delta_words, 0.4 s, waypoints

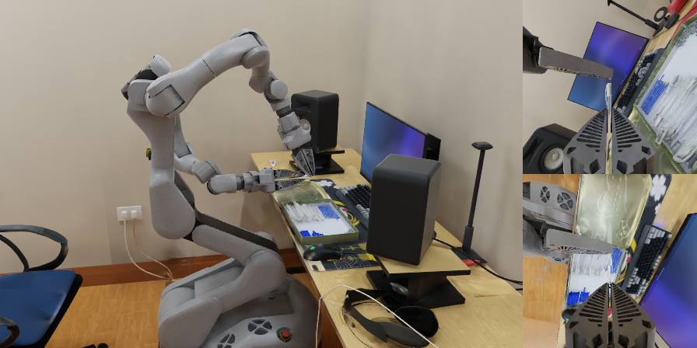R 185 644 1774, 41 90 -16, 85 -30 43, 4. L 156 690 1844, 96 3 29, 10 90 -43, 8. Camera 823, 0 34 94, 100 0 0

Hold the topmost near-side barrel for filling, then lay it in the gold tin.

R left 2 up 1 away 5 tipnear 7 cw 2 tipright 3 close 3 L close 8
